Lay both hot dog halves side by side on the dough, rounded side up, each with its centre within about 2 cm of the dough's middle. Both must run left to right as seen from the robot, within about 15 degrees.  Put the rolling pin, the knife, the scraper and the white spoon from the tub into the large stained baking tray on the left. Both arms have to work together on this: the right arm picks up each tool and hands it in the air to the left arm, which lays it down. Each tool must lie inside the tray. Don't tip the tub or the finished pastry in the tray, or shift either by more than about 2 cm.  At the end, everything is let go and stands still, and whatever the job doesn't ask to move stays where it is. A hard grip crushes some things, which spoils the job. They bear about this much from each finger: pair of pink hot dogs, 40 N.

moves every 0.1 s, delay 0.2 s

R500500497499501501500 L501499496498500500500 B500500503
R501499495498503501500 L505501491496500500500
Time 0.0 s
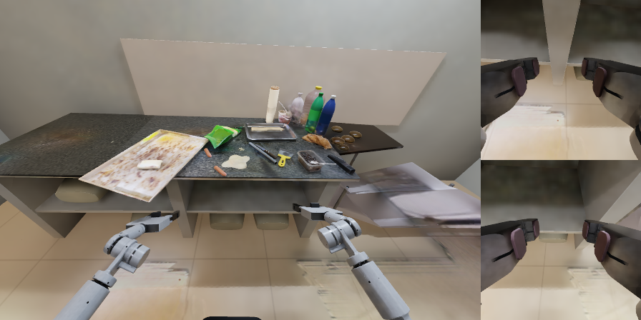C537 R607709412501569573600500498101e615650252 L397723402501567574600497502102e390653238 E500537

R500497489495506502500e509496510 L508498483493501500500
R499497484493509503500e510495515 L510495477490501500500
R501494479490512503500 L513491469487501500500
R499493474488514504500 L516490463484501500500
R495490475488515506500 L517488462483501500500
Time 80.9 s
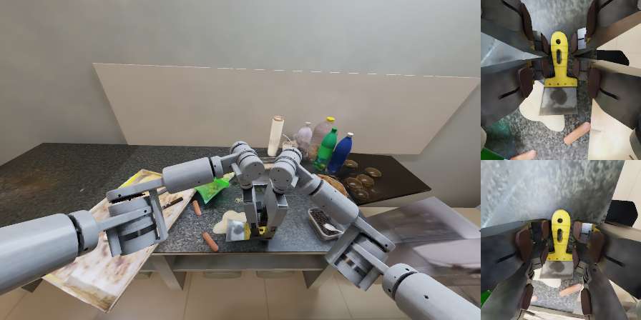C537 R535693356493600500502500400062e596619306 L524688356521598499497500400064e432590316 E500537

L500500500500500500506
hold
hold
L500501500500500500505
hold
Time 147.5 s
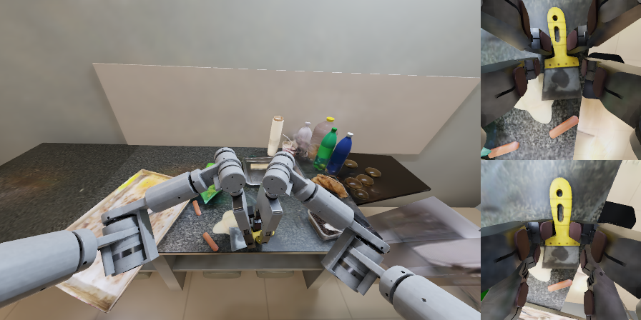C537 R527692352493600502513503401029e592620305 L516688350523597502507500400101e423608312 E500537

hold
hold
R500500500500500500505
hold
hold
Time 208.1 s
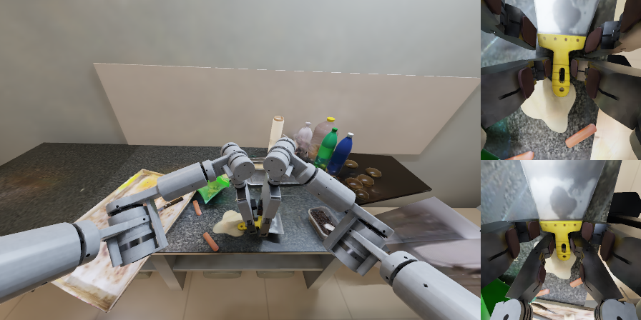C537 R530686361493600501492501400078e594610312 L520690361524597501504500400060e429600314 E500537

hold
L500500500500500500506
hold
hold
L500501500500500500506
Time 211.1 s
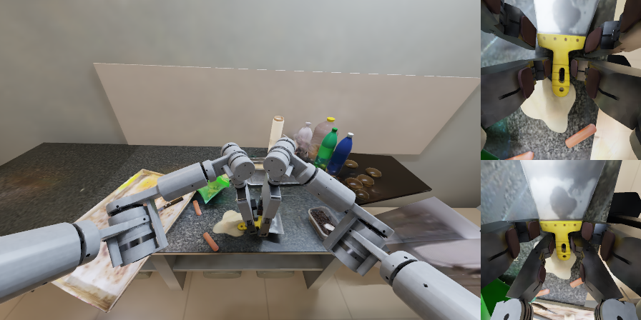C537 R530686362494600501492501400078e594610312 L520690361524597501504500400060e429600314 E500537

hold
hold
hold
hold
hold
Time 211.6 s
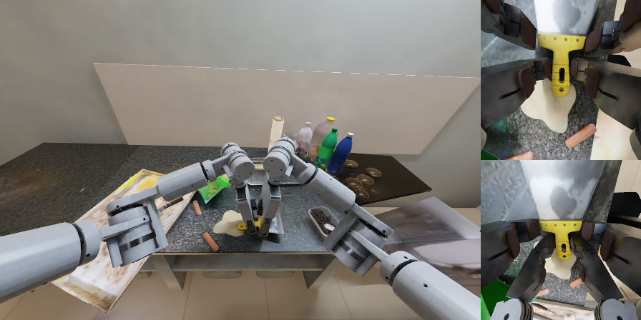C537 R530686362494600501492501400078e594610312 L520690361524597501504500400058e429600314 E500537

hold
L500500500500500500505
hold
hold
L500501500500500500505
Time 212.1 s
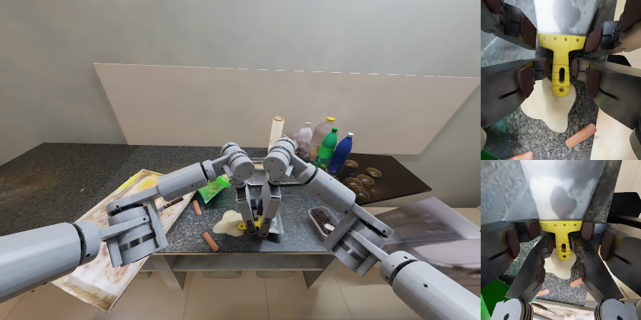C537 R530686362494600501492501400078e594610312 L520690361524597501504500400054e429600314 E500537

hold
hold
L500500500500500500505
hold
hold
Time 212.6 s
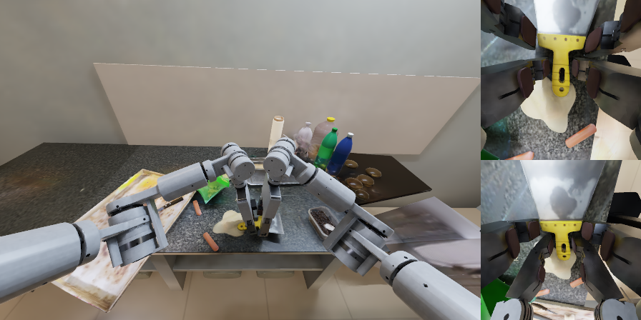C537 R530686362494600501492501400078e594610312 L520690361524597501504500400059e429600314 E500537

L500500500500500500505
hold
hold
L500501500500500500505
hold
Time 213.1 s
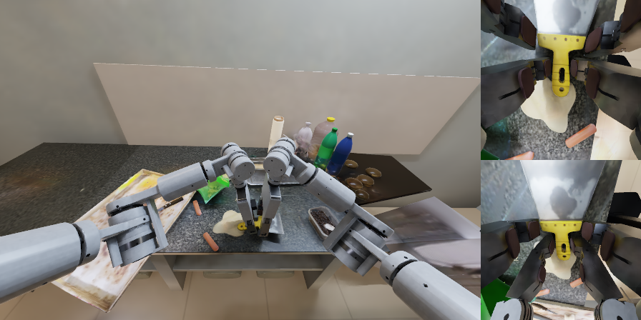C537 R530686362494600501492501400078e594610312 L520690361524597501504500400060e429600314 E500537

hold
L500500500500500500505
hold
hold
L499501500500500500505
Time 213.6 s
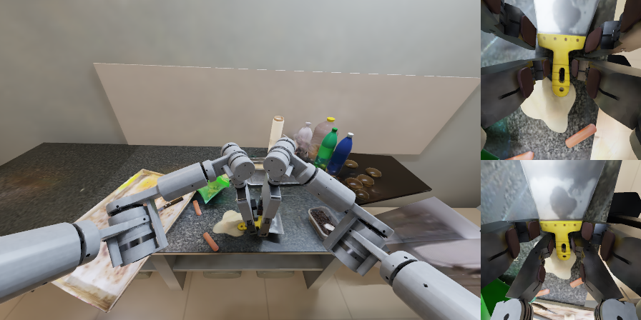C537 R530686362494600501492501400078e594610312 L520690361524597501504500400053e429600314 E500537

hold
hold
hold
hold
hold
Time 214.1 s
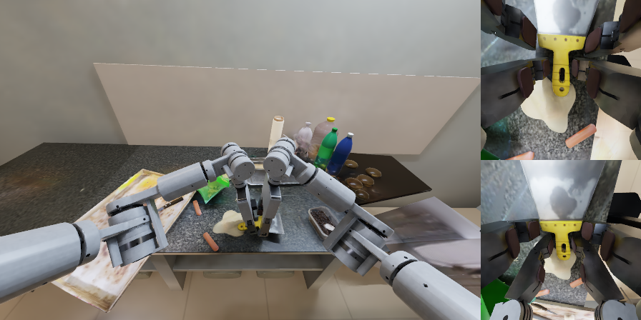C537 R530686361494600501492501400078e594610312 L521690361524597501504500400057e429600314 E500537

L501500500500500500506
hold
hold
R500499500 L500498500500500500507
R500497500 L500496500
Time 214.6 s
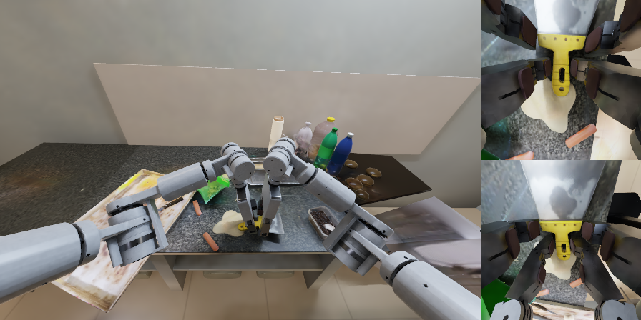C537 R530686361494600501492501400078e594610312 L521690361524597501504500400060e429600314 E500537

R500496500 L500498500
R500496500 L500500500500500500506
R500498500
Re496503498
Re496503498 L500500500500500500506
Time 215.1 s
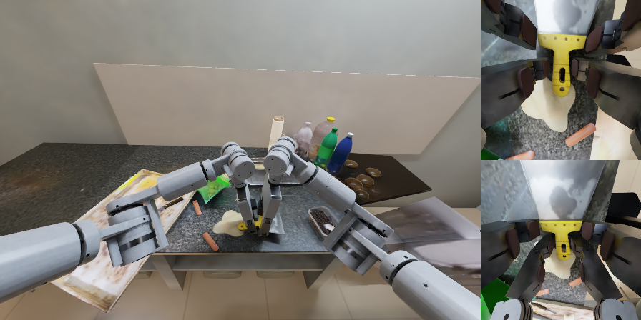C537 R530685361494600501492500400078e594610312 L521690361524597501504500400054e429600314 E500537

hold
hold
L500500500500500500506
hold
hold
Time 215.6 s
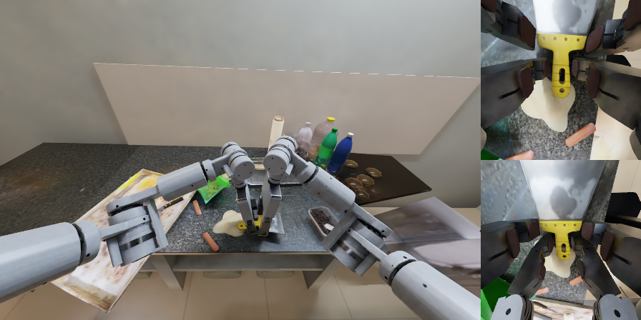C537 R530685361493600501493501400078e593610312 L521690361524597501504500400059e429600314 E500537

L500501500500500500506
hold
hold
L500500500500500500506
hold
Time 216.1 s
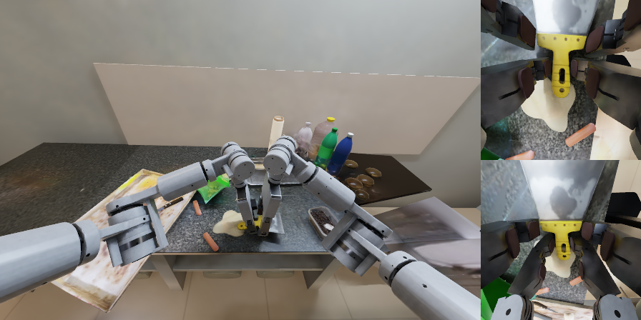C537 R530685361493600501492501400078e593610312 L521690361524597501504500400061e429600314 E500537

hold
L500501500500500500473
L500501500500500500467
hold
L500500500500500500515
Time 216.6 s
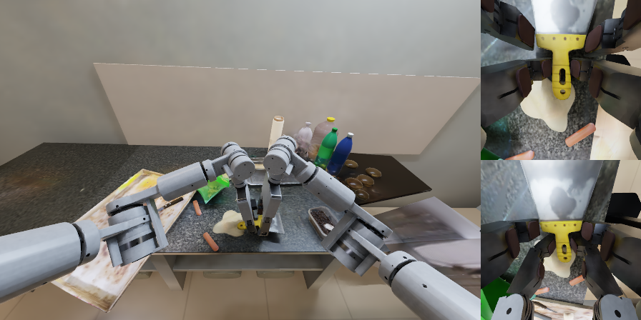C537 R530684361493600501493501400077e593610312 L520690361524597501504500400010e429600314 E500537

hold
hold
hold
hold
L500500500500500500506
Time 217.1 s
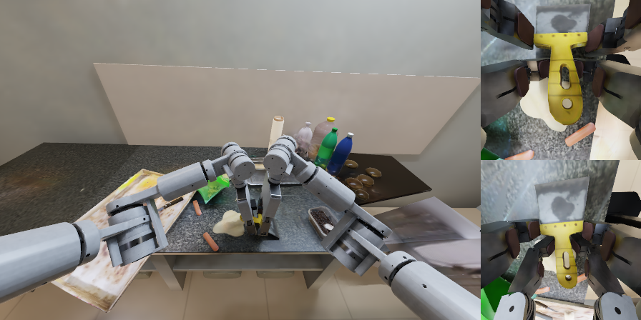C537 R530684361493600501492501400079e593610312 L520690361524597501504500400019e429600314 E500537

R500500500500500500505
hold
hold
hold
hold
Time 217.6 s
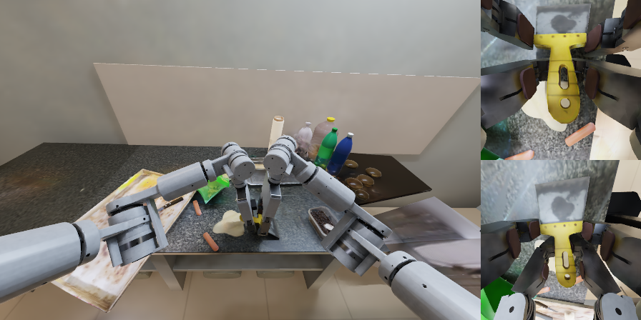C537 R530684361493600501492501400078e593610312 L520690361524597501503500400026e429599314 E500537

hold
hold
hold
hold
hold
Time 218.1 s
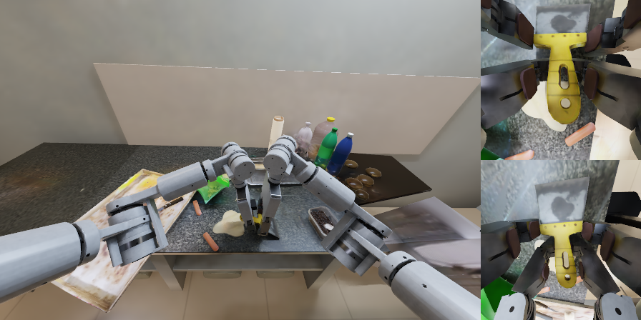C537 R530684361493600501492501400078e593610312 L520690361524597501504500400026e429599314 E500537

hold
hold
hold
L500501499500500500505
hold
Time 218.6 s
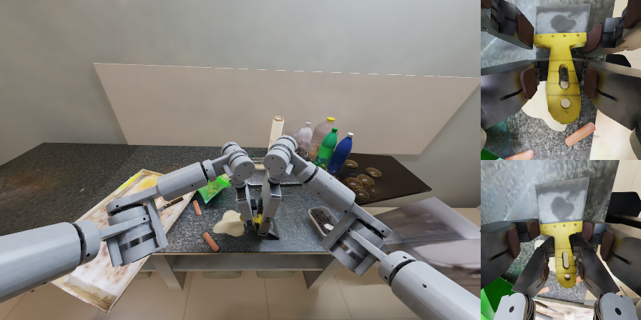C537 R530684361493600501492501400078e593610312 L520690361524597501504500400026e429600314 E500537

hold
hold
hold
hold
hold
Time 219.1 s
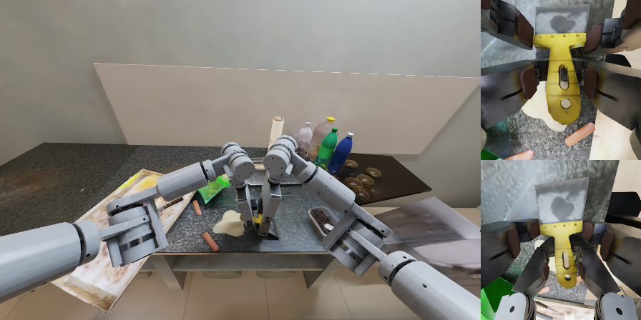C537 R530684361493600501492501400078e593610312 L520690361524597501503500400028e429600314 E500537

hold
hold
L500500500500500500505
hold
hold
